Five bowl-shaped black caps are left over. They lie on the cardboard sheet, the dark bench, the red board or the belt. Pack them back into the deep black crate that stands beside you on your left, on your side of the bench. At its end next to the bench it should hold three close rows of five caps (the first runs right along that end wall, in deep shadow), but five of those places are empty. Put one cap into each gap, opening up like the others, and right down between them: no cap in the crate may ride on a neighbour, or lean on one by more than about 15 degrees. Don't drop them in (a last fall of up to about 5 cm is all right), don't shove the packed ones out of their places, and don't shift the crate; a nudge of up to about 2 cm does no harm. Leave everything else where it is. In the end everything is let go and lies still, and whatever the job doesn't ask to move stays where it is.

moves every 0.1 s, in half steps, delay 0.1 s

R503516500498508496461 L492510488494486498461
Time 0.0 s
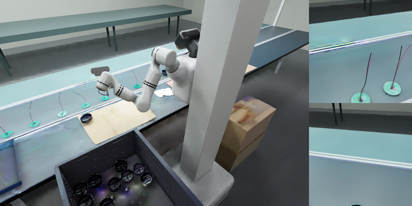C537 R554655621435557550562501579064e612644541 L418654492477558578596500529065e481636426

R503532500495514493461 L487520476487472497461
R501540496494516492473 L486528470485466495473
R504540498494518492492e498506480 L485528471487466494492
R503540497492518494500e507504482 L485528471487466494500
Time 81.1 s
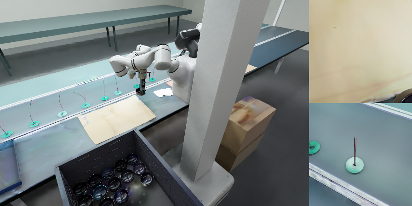C537 R542655595454586520540500591012e629564573 L472679504496600498466501594002e448606462

L461496438502490494499
L461496438502490494499e500496405
L462496434501490496499e508494407
L466498429500490494499
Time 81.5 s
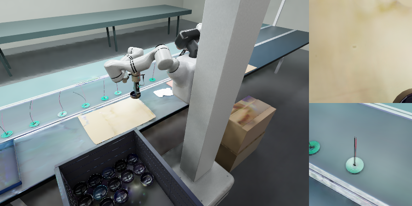C537 R542655595454586520540500591012e629564573 L464678492499600500461500592002e447604444

L468496433500490494499
L471494433501490496499
L472494431501490496499
L473496430500488497499
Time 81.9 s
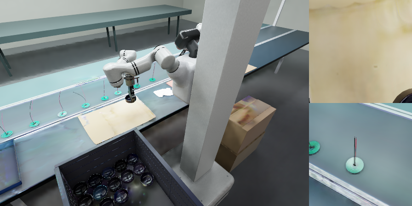C537 R542655595454586520540500591012e629564573 L457677477503600501455501589002e452599424

L479496429500488497499
L484494426500490497499
L487494426500490497499
L491494424498488499499e554484436
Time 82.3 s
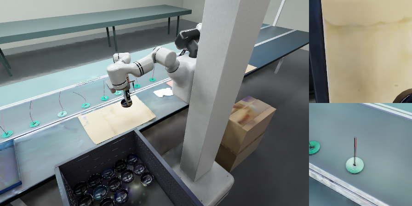C537 R542655595454586520540500591012e629564573 L454675465505600502451501587002e460594412

L495494422498488499499e561486441
L501494425498490499499
L507494427500488500499
L508494426500488500499
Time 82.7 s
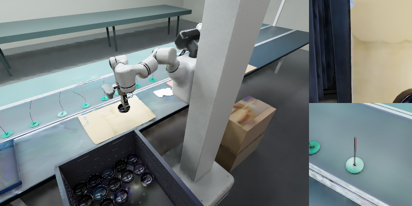C537 R542655595454586520540500591012e629564573 L453673450504600502445500584002e472590401

L513496427498488499499
L514496428498488499499
L517496428500488500499
L518498429500488500499
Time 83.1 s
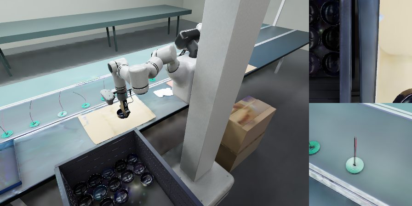C537 R542655595454586520540500591012e629564573 L455672436504600502440501580002e486586393

L520500430500488500499
L521500429499488502499
L523500430499488502499
L521504432499488502499e566506493
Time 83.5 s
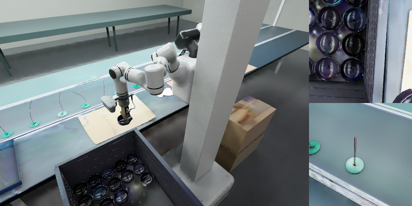C537 R542655595454586520540500591012e629564573 L459672422503600501435501576002e500585390

L521508432499488502499e562510498
L524508431497488500499
L523512433497486500499
L520518433497488503499
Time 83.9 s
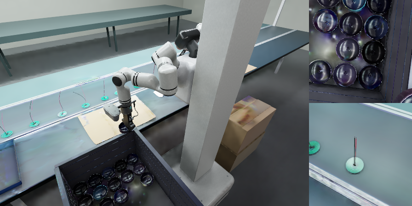C537 R542655595454586520540500591012e629564573 L464674408502600500430501571002e511586390

L522522434497488503499
L523528436499488502499
L522534437499488502499
L521534442497488503499
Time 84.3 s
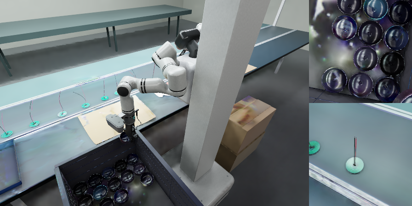C537 R542655595454586520540500591012e629564573 L468679395500600499425501566002e519588391

L518538445497490503499
L518544445497490503499
L517546449499490502499
L515548452499490502499
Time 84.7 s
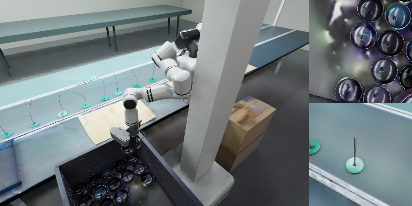C537 R542655595454586520540500591012e629564573 L471687383499600497421501561002e524593392

L512550452497490503499e505542510
L512550455497490503499e505542510
L511552457499490502499
L511554457499492502499
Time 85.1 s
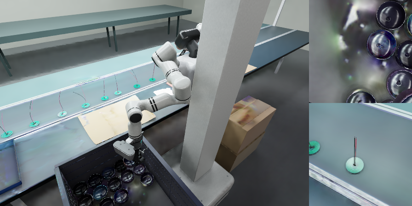C537 R542655595454586520540500591012e629564573 L474697373498600494417501556002e524600394

L511554459497492503499
L511554459497490503499
L512558461499490502499
L510558464499492502499
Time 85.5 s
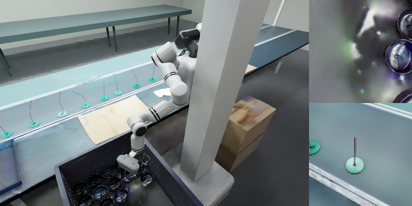C537 R542655595454586520540500591012e629564573 L477708363497600492414501550002e521607395

L503562481
L498562496
L499556504
L500546503
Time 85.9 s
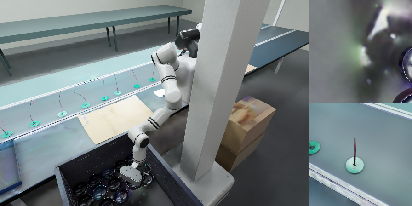C537 R542655595454586520540500591012e629564573 L477721360496600492413501549002e516614397

L499528502
L497522503
L499522502
L499522504
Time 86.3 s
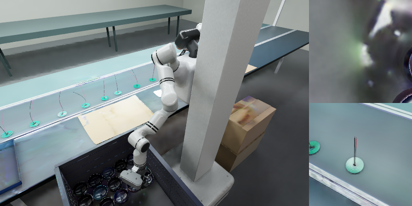C537 R542655595454586520540500591012e629564573 L477725360497600492413501549002e513617398

L497518503
L499516502
L499514502
L499512502
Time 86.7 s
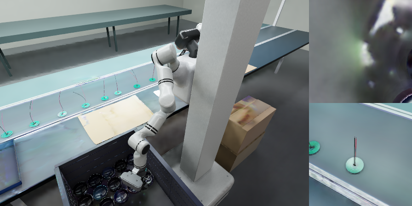C537 R542655595454586520540500591012e629564573 L478728360497600492413501549002e511619399

L499512502
L499512502
L499508502
L499504502
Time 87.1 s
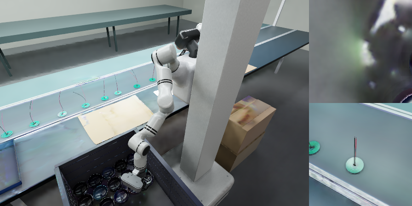C537 R542655595454586520540500591012e629564573 L477730360497600492413501549002e509620400

hold
hold
L499502502500498500514
L499500502500498500512
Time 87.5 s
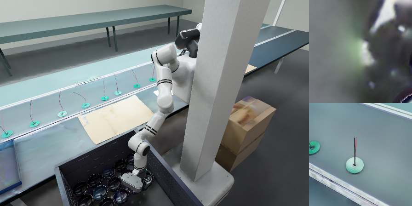C537 R542655595454586520540500591012e629564573 L477731360496600492413501548004e509620400

L500500500500500500509
hold
hold
hold
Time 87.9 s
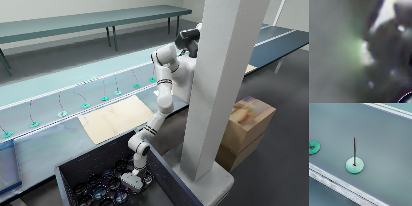C537 R542655595454586520540500591012e629564573 L477731360496600492413501549012e511618399

hold
L500468500
L500436500
L497420516500504497500
L486418538501504496500
L478418550501508496500
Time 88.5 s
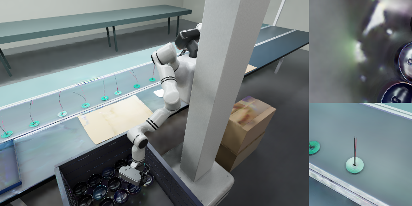C537 R542655595454586520540500591012e629564573 L474716366496600494412499548012e517612397

L478418547501508496500
L478418547501506496500
L474418549503506497500
L473418550503506497500
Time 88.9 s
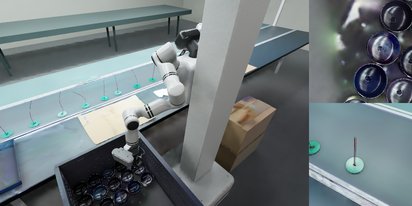C537 R542655595454586520540500591012e629564573 L468700377498600496414500551012e519603393

L473418550503506497500
L473418550503506497500e482468490
L474418552501506496500e477470491
L472420555501506496500
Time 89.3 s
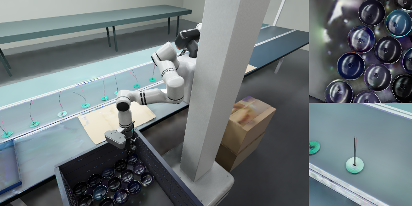C537 R542655595454586520540500591012e629564573 L463683388500600498415501553012e516595391

L469420555501508498500
L483454533501506498500
L498486509
hold
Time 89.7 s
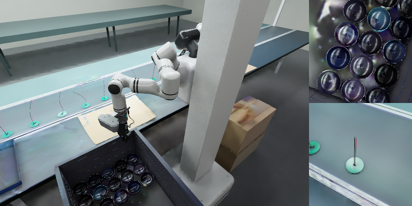C537 R542655595454586520540500591012e629564573 L459673395501600499417501556012e511590390

hold
hold
hold
hold
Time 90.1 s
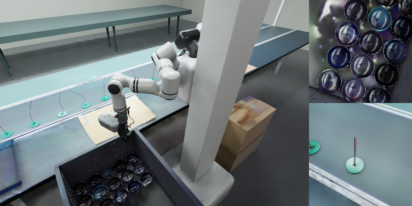C537 R542655595454586520540500591012e629564573 L459673395501600499417501556012e511590390

hold
hold
hold
hold
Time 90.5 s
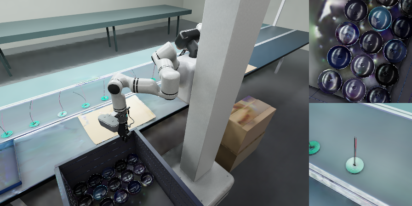C537 R542655595454586520540500591012e629564573 L459673395501600499417501556012e511590390

hold
hold
hold
hold
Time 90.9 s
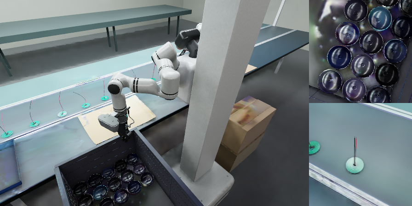C537 R542655595454586520540500591012e629564573 L459673395501600499417501556012e511590390

done
